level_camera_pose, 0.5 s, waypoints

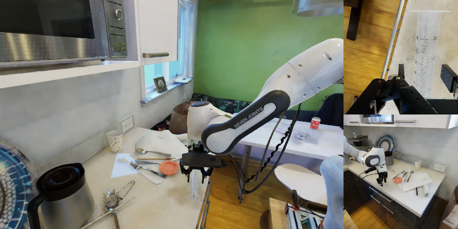R 108 521 577, 1 100 1, -99 1 12, 56. Camera 554, 0 36 93, 100 -1 0
R527630394501600501401501512056

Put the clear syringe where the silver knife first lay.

R526634394500600500401500513016
